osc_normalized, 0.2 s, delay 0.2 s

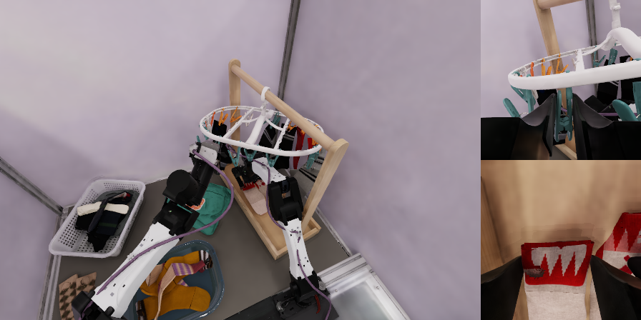R 525 -319 38, 39 6 -92, 12 -99 -1, 71. L 410 -155 468, 70 -64 32, -61 -77 -20, 17. Camera -59 -41 916, 63 -26 -73, -38 -92 0

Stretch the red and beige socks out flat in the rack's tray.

[0.022, -0.005, -0.008, -0.010, 0.025, -0.001, -0.54, 0.000, 0.000, 0.000, 0.000, 0.000, 0.000, 0.73]
